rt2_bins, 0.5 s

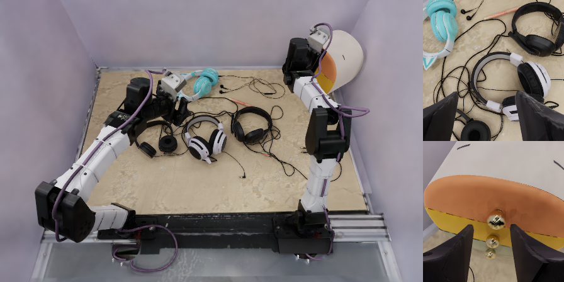R 590 -385 229, 68 -70 -19, -72 -70 1, 41. L 348 109 254, 64 -63 -43, -70 -71 0, 63. Camera -161 15 954, 48 0 -88, -1 -100 0

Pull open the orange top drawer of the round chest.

0 132 122 128 127 128 128 164 128 128 128 128 128 128 75
